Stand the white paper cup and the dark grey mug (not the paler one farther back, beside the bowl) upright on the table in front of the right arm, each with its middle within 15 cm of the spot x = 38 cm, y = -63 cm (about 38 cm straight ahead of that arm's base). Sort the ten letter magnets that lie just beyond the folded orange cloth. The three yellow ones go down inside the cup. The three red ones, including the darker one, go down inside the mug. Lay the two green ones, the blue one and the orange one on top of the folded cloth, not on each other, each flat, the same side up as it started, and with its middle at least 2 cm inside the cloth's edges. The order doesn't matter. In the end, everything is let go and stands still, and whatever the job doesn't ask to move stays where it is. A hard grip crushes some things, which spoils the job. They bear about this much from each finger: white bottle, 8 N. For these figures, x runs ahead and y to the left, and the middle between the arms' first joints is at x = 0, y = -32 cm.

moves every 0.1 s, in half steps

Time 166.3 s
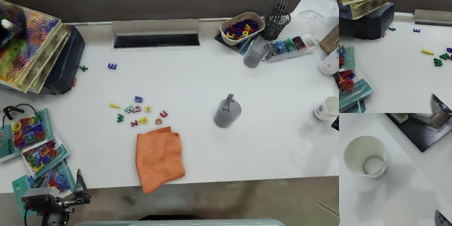C568 R639650302538577552582499442087 L427659271491520597599495510088

R500496502
hold
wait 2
R500512522498498502500
R500526542496494502500
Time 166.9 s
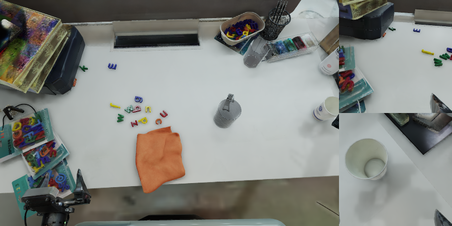C568 R640651305537577552583499444087 L427659271491520597599495510088

R499538558496492504500
R498538564496492504500
R500526548496494502500
R502528544496496502500
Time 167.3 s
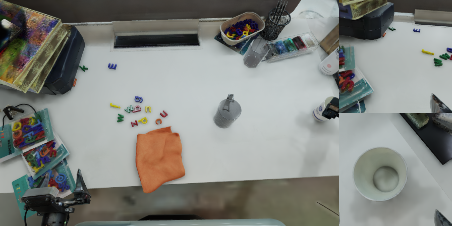C568 R639657315532579552585499448087 L427659271491520597599495510088

R504536545496496502500
R506546543
R509544533
R508524519
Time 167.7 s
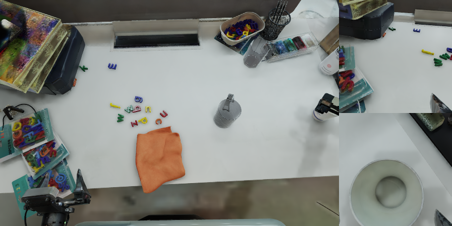C568 R640666322530581551587499450087 L427659271491520597599495510088

R509522517
R509524515
R509528515
R507520509
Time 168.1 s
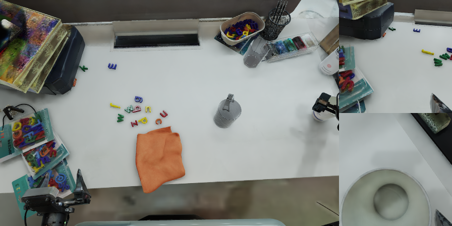C568 R642670325530581551587499450088 L427659271491520597599495510088

R505516508500502500491
R505514508500502500491
R505514506500502500494
R505514506
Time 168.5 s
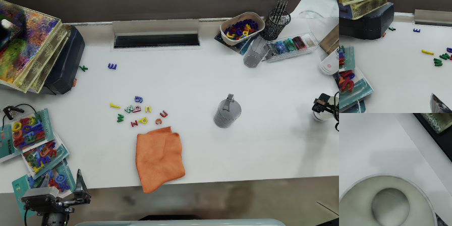C568 R643673326530581551587499450079 L427659271491520597599495510088

R505514506
R503514506
R502506504
hold
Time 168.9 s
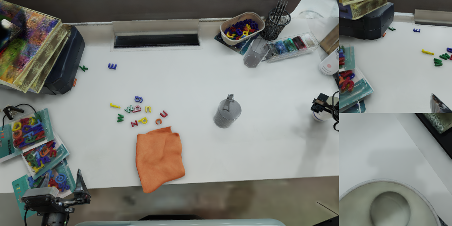C568 R643674327530580551587499450079 L427659271491520597599495510088

hold
hold
hold
R502502500500500500495
R502502500500500500495
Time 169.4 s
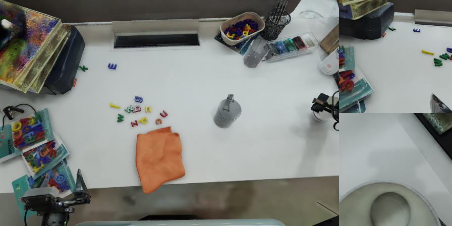C568 R643674327530580551587499450076 L427659271491520597599495510088

R500500498500500500495
R500500498500500500495
R500500498500500500495
R500500500500500500495
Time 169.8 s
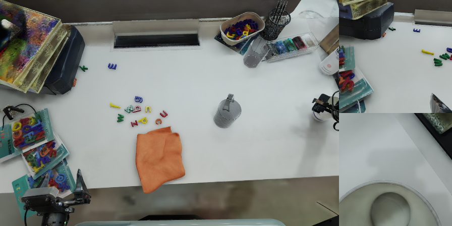C568 R643675327530580551587499450069 L427659271491520597599495510088

R500500500500500500495
R500500500500500500495
hold
hold
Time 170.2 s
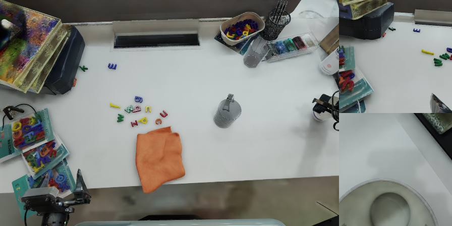C568 R643675327530580551587499450064 L427659271491520597599495510088

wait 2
R500482498
R500462498
R500450500
R498450500
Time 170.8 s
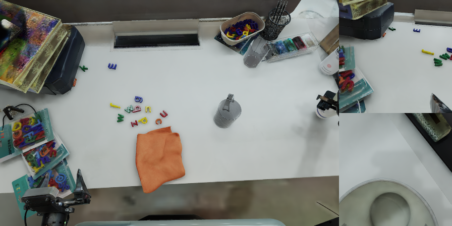C568 R643668328531580552587499450064 L427659271491520597599495510088

R496474498
R498490496
R498498496
hold
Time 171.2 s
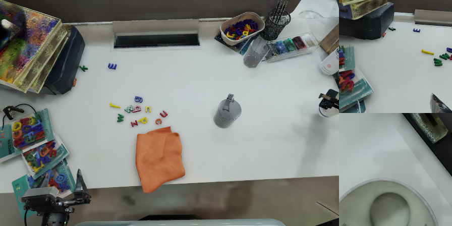C568 R643666327530581551587499450064 L427659271491520597599495510088

hold
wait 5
R475500492500494500500
R449500484500488500500
R431502480500484500500
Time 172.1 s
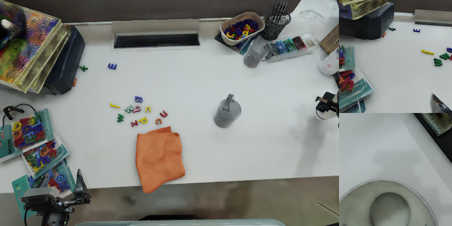C568 R637666324528581552588499453064 L427659271491520597599495510088

R425502481500480500500
R426502479500480500500
R451502488502488500500
R451502488502488500500
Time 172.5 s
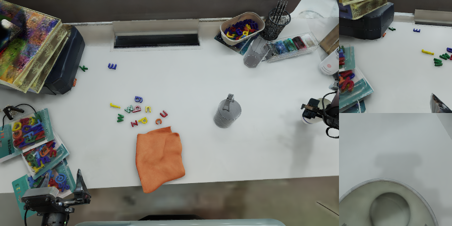C568 R625666321523581554593499462064 L427659271491520597599495510088

R439504483502486498500
R426504479500482500500
R451502488500486500500
R453504486500488500500
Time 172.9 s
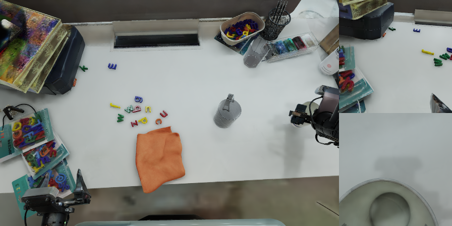C568 R614665317518580557596499471064 L427659271491520597599495510088

R439506481500486500500
R424506477500482500500
R451504486500488500500
R453504486500488500500
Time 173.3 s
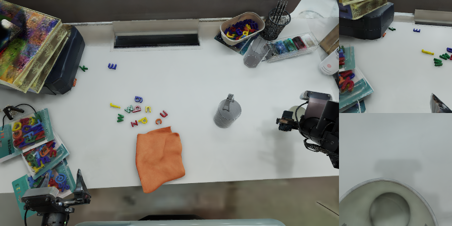C568 R603665314512580558598499480064 L427659271491520597599495510088

R442506479498486500500
R424506475498482500500
R451508482498490500500
R453508482498490500500
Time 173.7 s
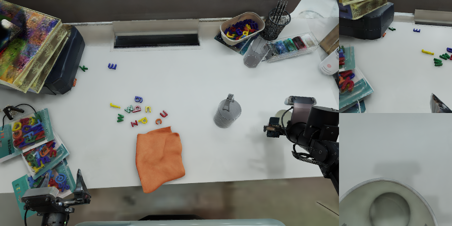C568 R592665310507580559599499490064 L427659271491520597599495510088

R444508477498488500500
R426508473498484502500
R451508482498492502500
R453508482498492500500
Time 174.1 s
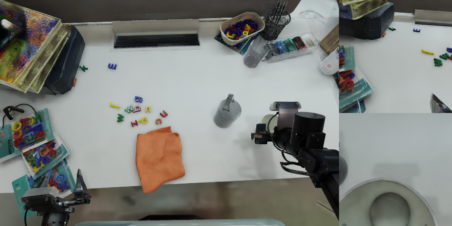C568 R580665307501580560600499499064 L427659271491520597599495510088

R444508477498488498500
R428508474498484500500
R453508482498490500500
R455508482498492500500
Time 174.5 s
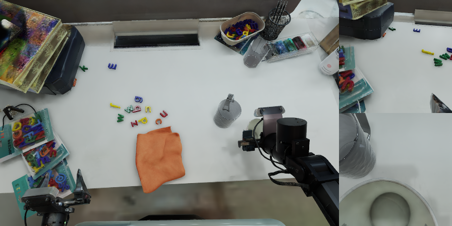C568 R569665303496580560600499508064 L427659271491520597599495510088

R444508477496490500500
R428508472496484500500
R456510480498490500500
R463514483498492500500
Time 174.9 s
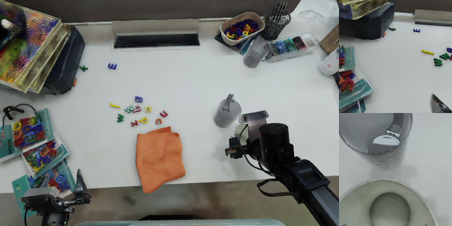C568 R559665299490580559598499518064 L427659271491520597599495510088

R461514485498492498500
R457512486500490500500
R474522494
R486530497
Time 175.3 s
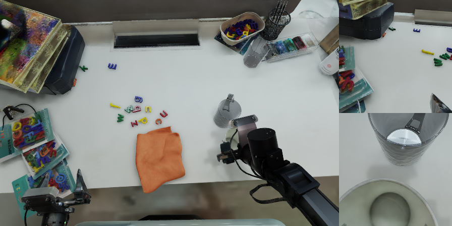C568 R552668296487580558597499523064 L427659271491520597599495510088

R492528499
R494522501
R498520502
R500520502
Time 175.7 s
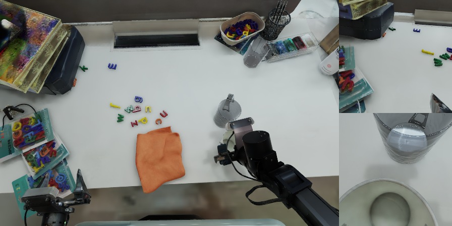C568 R551671296487580558597500523064 L427659271491520597599495510088

R500522502
R500516502
R500514502
R502514502
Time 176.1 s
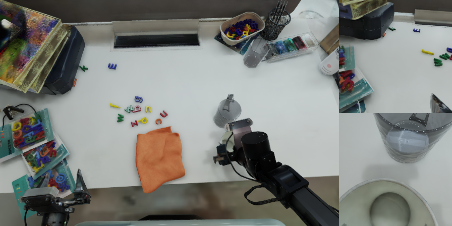C568 R551673296487580558597500523064 L427659271491520597599495510088

R502514500498502498524
R502510500498502498524
R500508500500502498514
R500506500
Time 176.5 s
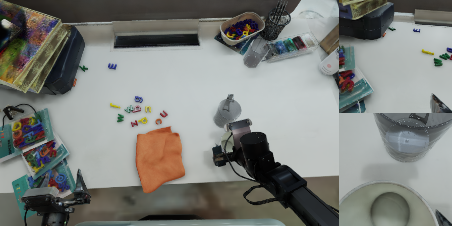C568 R551674296487580558597499522087 L427659271491520597599495510088

R502506500
R502504500
hold
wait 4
R503472492
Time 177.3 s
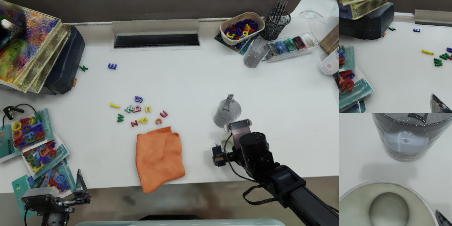C568 R551674296488580558598499522087 L427659271491520597599495510088

R504442482
R490414481
R478408480
R458446496496504500500
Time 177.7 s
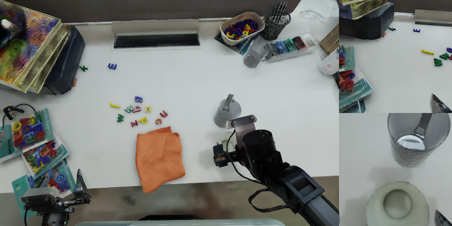C568 R548659294487579560598499522087 L427659271491520597599495510088

R447486513496506500500
R437508527496508500500
R458502520498506500500
R456500524502506502460
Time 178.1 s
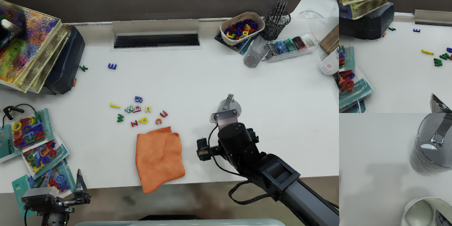C568 R537659298490581558598499519081 L427659271491520597599495510088

R445504529502506500460
R433508534502506500460
R456502524502506502477
R458502524502508502490
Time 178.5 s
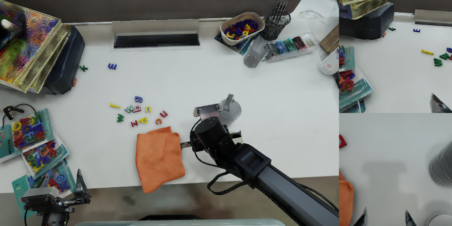C568 R527661303491581558599499517033 L427659271491520597599495510088

R447506530502508500500
R433512532500506500500
R458506522
R458506522502506500500
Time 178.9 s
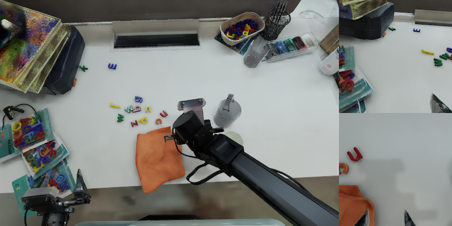C568 R517664308493581559599499514033 L427659271491520597599495510088

R449508528502508500500
R435514530500506500500
R460508521
R462508521500506498500
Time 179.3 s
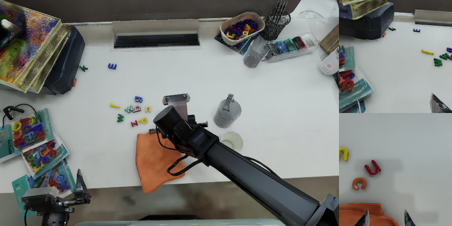C568 R506666313494580559599500511033 L427659271491520597599495510088

R452508526500508498500
R437514529500506498500
R460510517
R464508519500506498500
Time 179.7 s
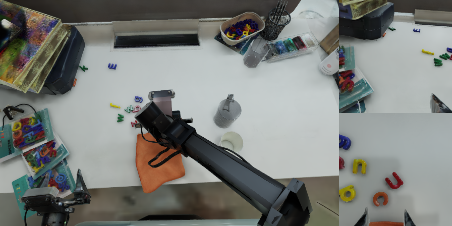C568 R496669318496580559600499508033 L427659271491520597599495510088

R462506523500506498500
R458508520
R469508513500504498500
R477504514
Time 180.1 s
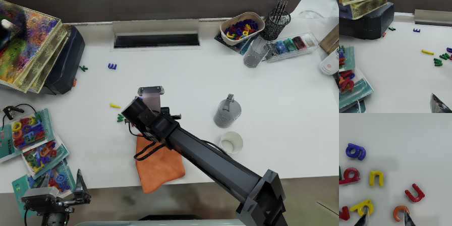C568 R488672322496580560600500506033 L427659271491520597599495510088

R489500507
R492498505
R491498507500504498500
R489500507
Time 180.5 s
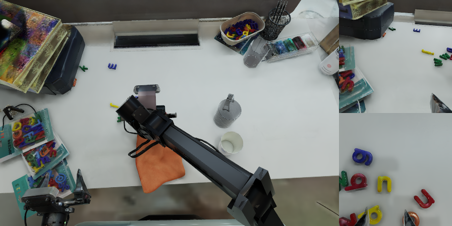C568 R485672323497580560600500505033 L427659271491520597599495510088

R492502503
R492498505
R490498505
R494498503
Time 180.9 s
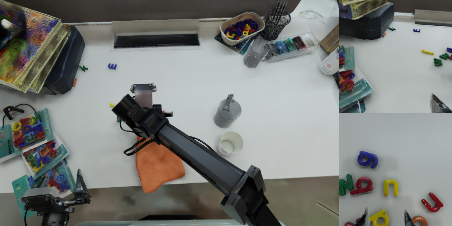C568 R482673325497580560600500504033 L427659271491520597599495510088

hold
R502496500
R504494500
R504496500
